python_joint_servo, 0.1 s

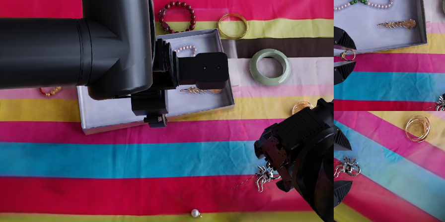R joints -67 -56 97 -133 -162 -49 -71, 322 -185 36, 0 0 -100, -87 -50 0, 50. L joints -102 18 -114 -99 71 61 -21, 420 24 71, 0 -10 -99, -100 -2 0, 20. Camera 145 7 851, 34 0 -94, -1 -100 -1
right.servo_j([-1.177, -0.979, 1.699, -2.326, -2.825, -0.863, -1.243])
right.gripper.move(0.050)
left.servo_j([-1.781, 0.316, -1.989, -1.720, 1.238, 1.057, -0.367])
left.gripper.move(0.020)

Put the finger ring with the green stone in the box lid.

right.gripper.move(0.051)
left.servo_j([-1.746, 0.289, -1.984, -1.585, 1.075, 0.995, -0.536])
left.gripper.move(0.008)
